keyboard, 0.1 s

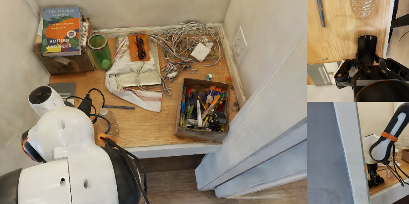R -334 930 327, 0 100 0, 0 0 -100, 63. Camera 943, 0 89 46, 100 0 0

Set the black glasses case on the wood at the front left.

> r1 z13
